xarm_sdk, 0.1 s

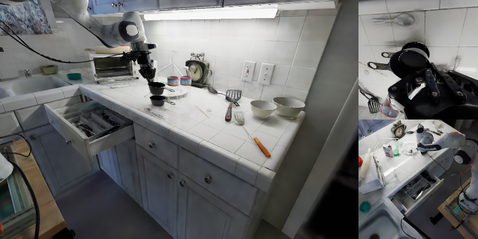R 722 17 326, 14 -20 -97, 0 98 -20, 4. Camera 127 -760 605, 65 60 -46, 69 -73 1
arm.set_servo_cartesian([722.3, 16.5, 326.1, -168.3, 7.8, -178.6])
arm.set_gripper_position(37)

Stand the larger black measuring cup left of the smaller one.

arm.set_servo_cartesian([691.9, 72.3, 325.6, -167.3, 8.1, -176.9])
arm.set_gripper_position(0)
